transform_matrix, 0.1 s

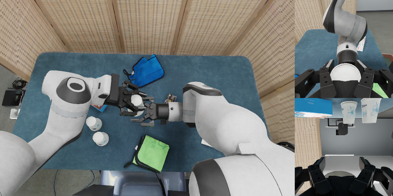R 451 61 173, -8 100 0, -100 -8 0, 70. L 464 21 279, 6 -87 -50, -100 -6 -1, 46. Camera 251 -3 873, 36 1 -93, 8 -100 2
right matrix: -0.001 -0.997 -0.075 0.451 -0.001 -0.075 0.997 0.061 -1.000 0.001 0.000 0.173; gripper: 0.070
left matrix: 0.022 -0.998 0.061 0.464 -0.496 -0.064 -0.866 0.021 0.868 -0.011 -0.496 0.279; gripper: 0.046

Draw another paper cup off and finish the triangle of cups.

right matrix: 0.000 -0.997 -0.075 0.451 -0.001 -0.075 0.997 0.061 -1.000 0.000 -0.001 0.173
left matrix: 0.038 -0.997 0.067 0.456 -0.496 -0.077 -0.865 0.026 0.868 0.000 -0.497 0.344
